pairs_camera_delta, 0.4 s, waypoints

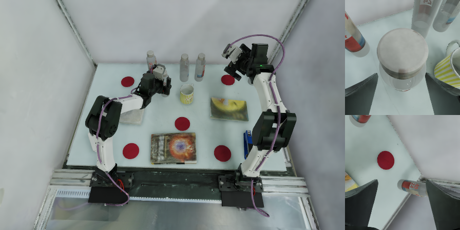R 327 -251 936, -24 -43 87, 53 -81 -25, 87. L -54 -180 1075, 42 -56 71, 90 36 -25, 85. Camera 950, -3 -50 -86

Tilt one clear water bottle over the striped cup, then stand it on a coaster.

R: position x=+0 y=+0 z=+0 grip=+1 | L: position x=+7 y=-13 z=+5 rotation rx=+0.6 ry=+0.3 rz=-0.4 grip=+1
